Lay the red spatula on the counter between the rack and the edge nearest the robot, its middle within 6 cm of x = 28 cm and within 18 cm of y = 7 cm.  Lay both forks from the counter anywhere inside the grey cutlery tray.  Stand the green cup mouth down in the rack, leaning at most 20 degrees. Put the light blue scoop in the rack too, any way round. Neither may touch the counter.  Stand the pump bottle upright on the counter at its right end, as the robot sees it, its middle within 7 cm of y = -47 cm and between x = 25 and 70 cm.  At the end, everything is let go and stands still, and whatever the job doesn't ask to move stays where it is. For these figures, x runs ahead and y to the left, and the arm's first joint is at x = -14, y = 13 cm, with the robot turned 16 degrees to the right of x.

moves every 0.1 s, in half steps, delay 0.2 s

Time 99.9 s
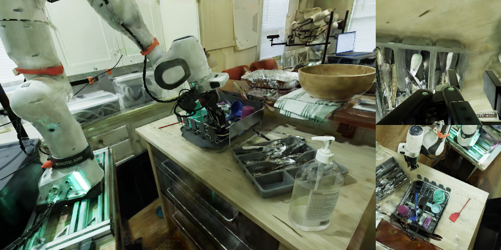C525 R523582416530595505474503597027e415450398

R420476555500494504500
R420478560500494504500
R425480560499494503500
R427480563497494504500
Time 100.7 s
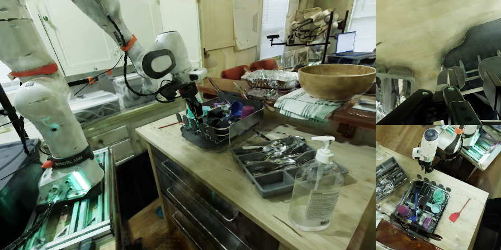C525 R503579434522597504469503595027e403447397

R438486564497494504500
R437486567497494504500
R438488569498494505500
R443488564499494503500
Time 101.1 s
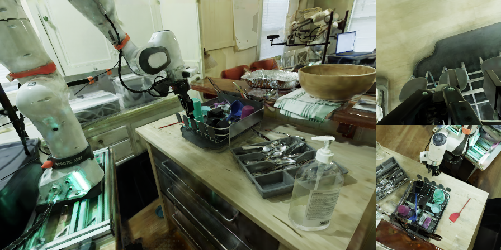C525 R495579444519598504468502595027e400446397

R443486569500494504500
R442486571500496504500
R445486570500496504500
R445486574501496506500
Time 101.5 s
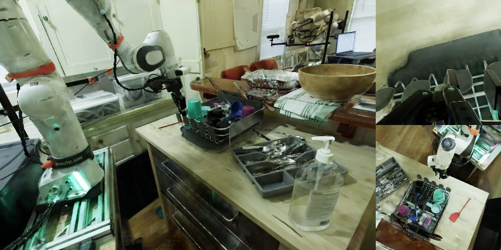C525 R485578455515599503465503594027e397446398

R445486579502496508500
R449486577502496508500
R449490581500496509500
R449494586500496509500
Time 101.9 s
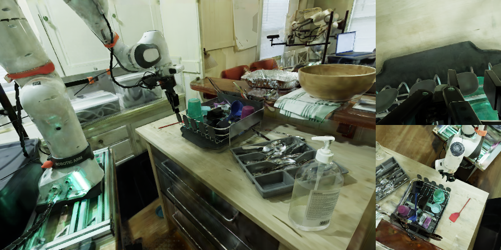C525 R478578464513599502463503593027e396446399

R453500586500498509500
R459508592501498511500
R463514597501496511500
R469516596502496513500
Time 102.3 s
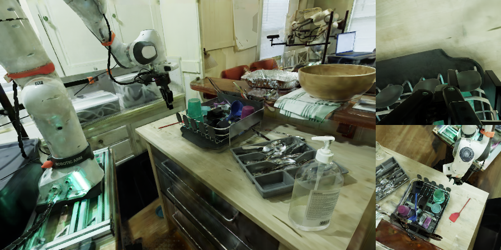C525 R469576476510600500461504592027e396446402

R478524600501496511500
R486530603503498510500
R492532600502498508500
R502540599502498508500
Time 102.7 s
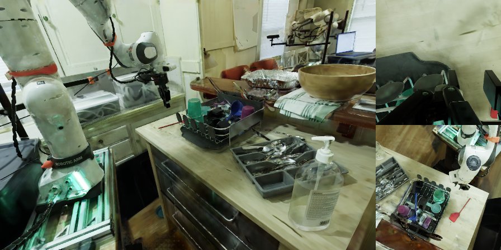C525 R464578488506600500459503591027e401448408

R511544599501498506500
R518544594
R522548594498498505500
R525552595498496505500
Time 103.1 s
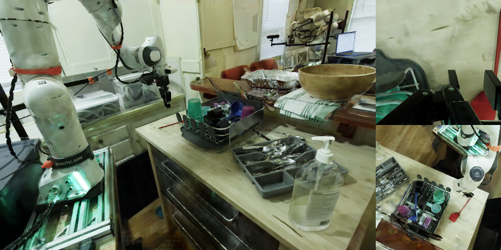C525 R463583500503600501458501591027e409452416

R526550592500496504500
R528558589
R527564581500498504500
R527566572
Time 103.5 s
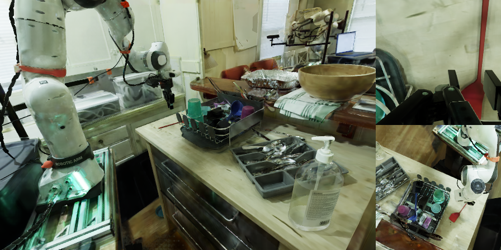C525 R466590511502600500457501590027e418458425

R523550556
R522548540
R519542529
R518538522
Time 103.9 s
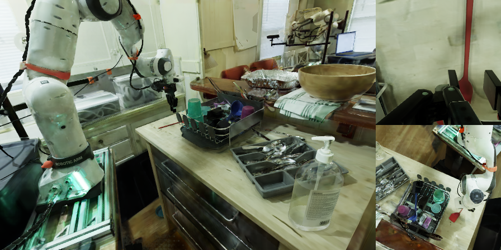C525 R468599519500600500457500590027e424465432

R515534521
R514530520
R512526521
R512524521
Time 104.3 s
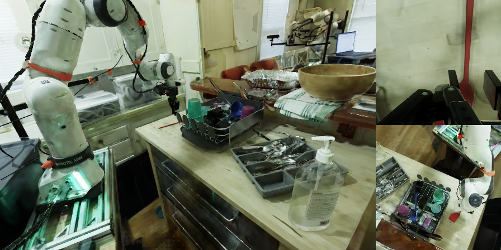C525 R469605521499600498457501590027e427469436

R512522521505498497500
R512522521505498497500
R512518521505498497500
R512512519505498497500
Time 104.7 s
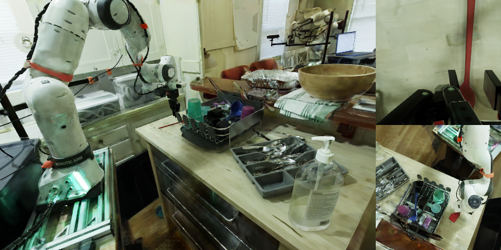C525 R469608521499600497457502590027e428471437

R512508519505498497500
R511504517505498497500
R510502515505498497500
R510502515505498497500
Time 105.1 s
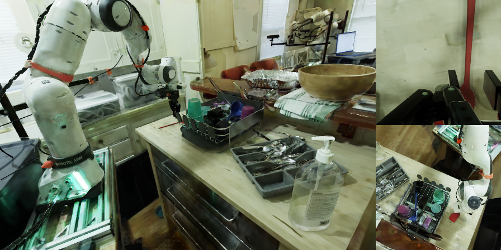C525 R470609522499600497457502590027e429473438

R509502513
R506504513
R504504507
R502502504
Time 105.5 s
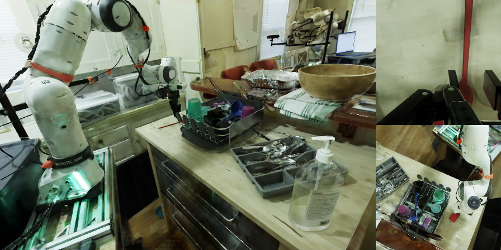C525 R471609523499600499457501590027e429473438

hold
hold
hold
hold
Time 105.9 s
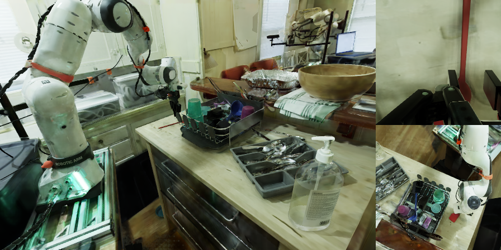C525 R471610524500600500457500590027e429474439

hold
R500516500
R500530500
R500538500
R501540502
R502536504
R502530504
R502526504
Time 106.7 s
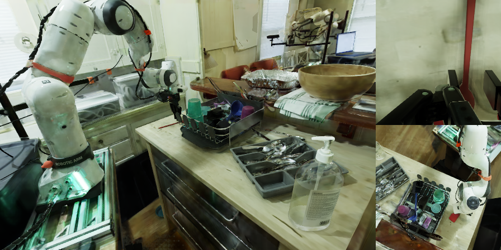C525 R471615523500600500456500590027e431476440

R502520504
R502516504
R499514503
R499514503
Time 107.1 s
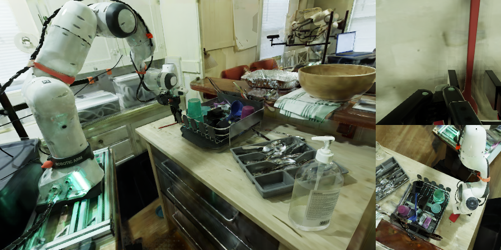C525 R471618523500600500455500590027e432478441

R498514501
R500512500
R501508502
R501504502
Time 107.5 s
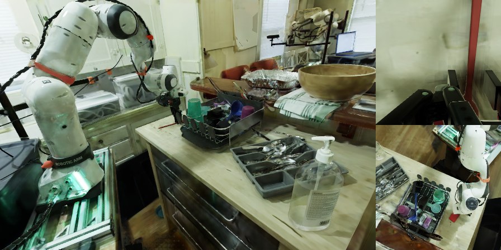C525 R471620523500600500455500589027e432479442

hold
hold
hold
hold
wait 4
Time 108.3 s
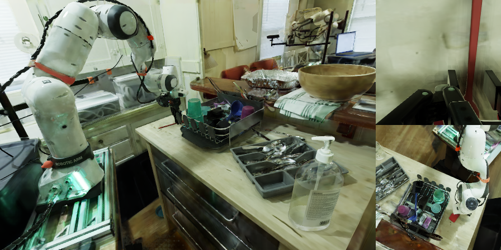C525 R471620524500600500456500590027e432479442

hold
R500500500
R500498500
R500498500500498500473
R500498500500498500473
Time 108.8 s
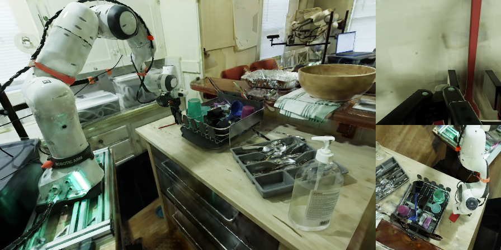C525 R471620524500600500456500590027e432479442

R498500501500498500476
R496494497500500500486
R496494497500500500490
R496494497500500500490
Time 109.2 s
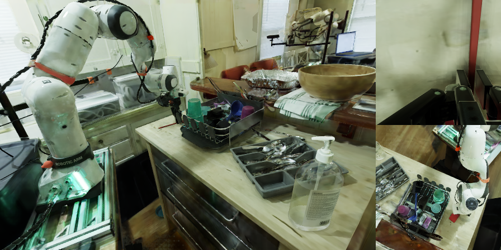C525 R471620524500600500456500590011e432479442

R496494497500500500490
R496494497
R496494497
R496494497
R496494497
R496494497
R498494496
R500494496
R500494496
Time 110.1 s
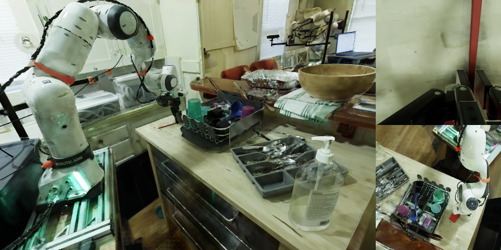C525 R471620524500600500456500590011e432479442

R500494496
R500494496
R500496496
R498498496
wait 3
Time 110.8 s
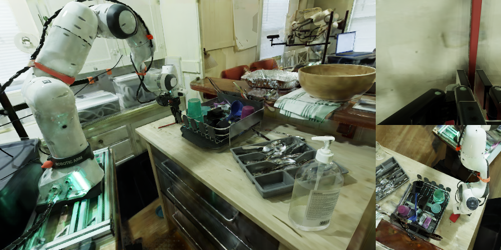C525 R471620524500600500456500590011e432479442

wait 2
R496482496
R491464491
R479454481501492502490
R471450472499482503490
R456462461499468503490
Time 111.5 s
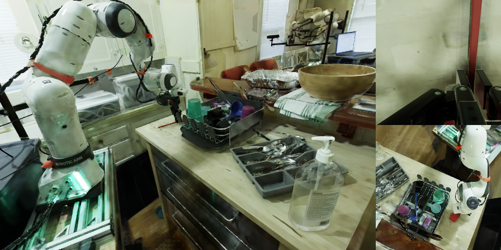C525 R471618523501600500456500590011e431477441

R448474454499454503490
R445484447499446503490
R445490447499442503490
R447492448501442502490
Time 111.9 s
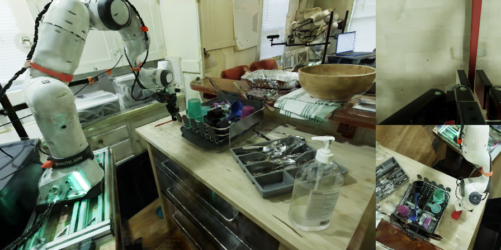C525 R466613519501600499444501583011e428471437

R448490450501440502490
R449490452503440501490
R451488451503440501490
R454488452503440501490
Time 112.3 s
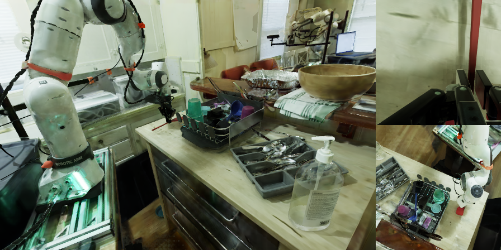C525 R458613511500600499423501564011e427467432

R458488452502440499490
R463486453502440499490
R469486455502440499490
R475486454504440500490
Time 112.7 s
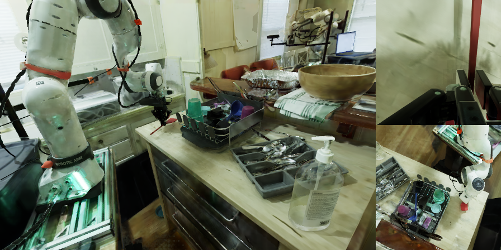C525 R451613503500600498409500540011e425463428

R480488456504438500490
R488490448504438500490
R492490444504440498490
R504490431504440498490
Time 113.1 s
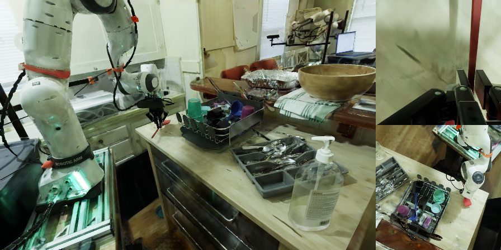C525 R446612495499600498401499513011e423460423

R514490424504440498490
R529490419504442498490
R542490419504444498490
R539490443504456498490
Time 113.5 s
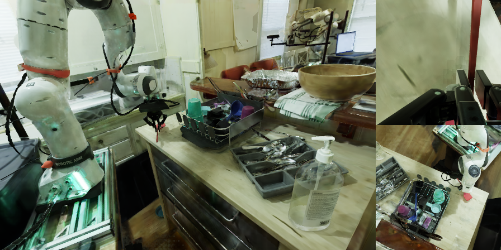C525 R446613484499600498401498485011e423457418

R543490447505456497490
R546492448505454497490
R541492457505458497490
R545498455505460497490
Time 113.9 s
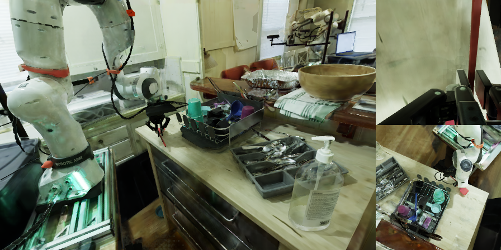C525 R451613471499600498407498464011e423456412

R544502463505462497490
R540504469505464497490
R539510479504474498490
R534514488504484498490
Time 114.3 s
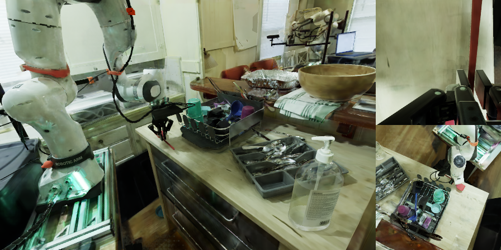C525 R456614462499600498415498448011e425455408

R530518496505490497490
R523516506506492499490
R521516510506494499490
R518516513504496500490
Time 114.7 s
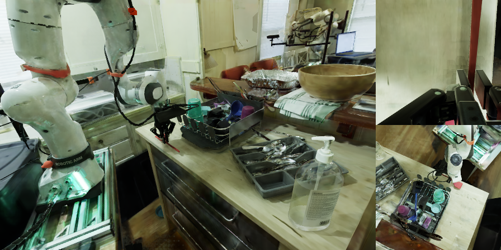C525 R459615457500600497418498442011e426456406

R521518514504496500490
R521520516
R524520517
R523516520
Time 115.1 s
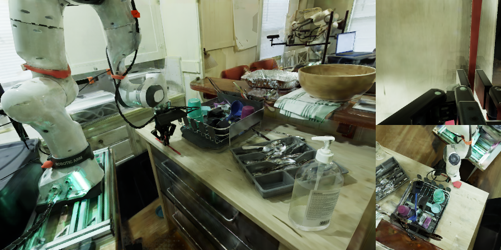C525 R460618455499600498419498441011e428457406

R523512524
R522508527
R521506528
R521504528
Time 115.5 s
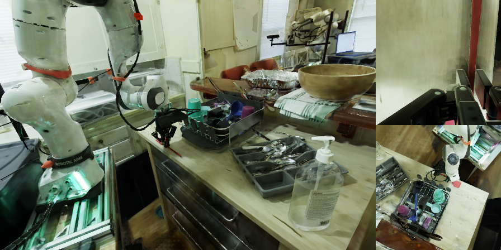C525 R461619454499600498419498441011e430458406

R520504526
R518504522
R512506514
R505504506
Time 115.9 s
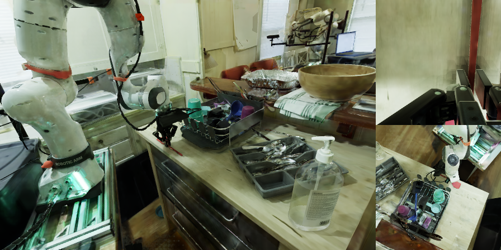C525 R462619456500600499420499440011e431458406

hold
hold
hold
hold
